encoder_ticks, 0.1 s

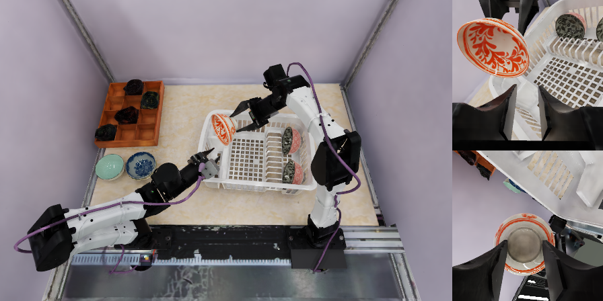R joints 20 109 104 -65 -42 78, 344 -32 247, 0 73 -69, -78 -43 -46, 49. L joints -55 56 22 32 -7 31, 234 41 225, 68 -74 -3, -65 -57 -50, 30. Camera -154 -17 947, 48 3 -87, 0 -100 -3
2277,3288,3237,1307,1566,2937,49,1424,2680,2297,2416,1964,2402,30

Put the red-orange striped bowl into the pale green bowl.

2277,3288,3244,1317,1505,2950,8,1417,2677,2301,2444,1947,2409,30
